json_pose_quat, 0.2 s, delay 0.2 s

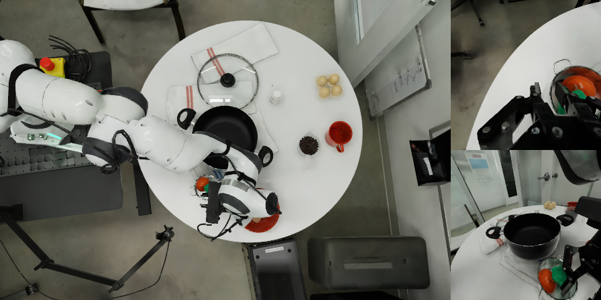R 471 -337 66, -64 16 -76, 23 97 1, 26. Camera 536 -423 1444, 3 19 -98, 99 -13 0
{"arm": {"position": [0.471, -0.337, 0.066], "rotation": [0.346, -0.106, -0.931, -0.045], "gripper": 0.026}}

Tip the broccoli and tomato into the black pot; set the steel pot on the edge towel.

{"arm": {"position": [0.471, -0.338, 0.067], "rotation": [0.348, -0.109, -0.930, -0.043], "gripper": 0.023}}
